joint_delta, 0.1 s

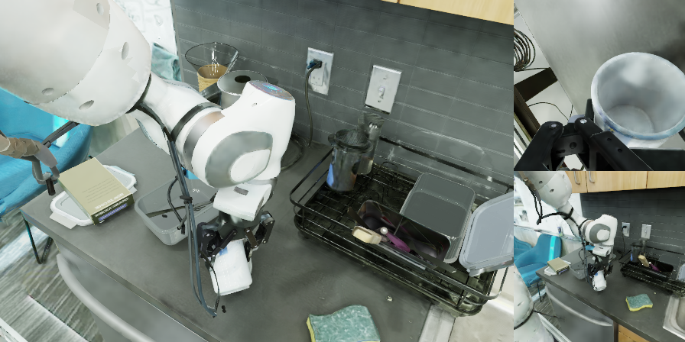R joints -15 -4 4 -145 4 126 107, 377 -60 71, -25 12 -96, 82 -50 -27, 74. Camera 14 -340 695, 64 38 -66, 51 -86 0

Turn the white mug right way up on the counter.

R480454423442740519229460
